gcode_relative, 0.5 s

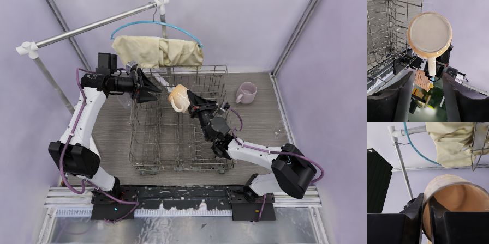R 328 -34 335, 95 25 18, 12 27 -96, 9. L 321 102 351, 26 -86 -44, 15 -42 90, 45. Camera -164 -9 970, 50 0 -87, -1 -100 -1

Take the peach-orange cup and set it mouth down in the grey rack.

T1 G91 G1 X-0.5 Y-0.6 Z-0.2 A0.0 B0.0 C0.0 S0.0
T2 G91 G1 X-13.1 Y-41.9 Z-8.5 A4.2 B5.4 C-2.7 S44.3
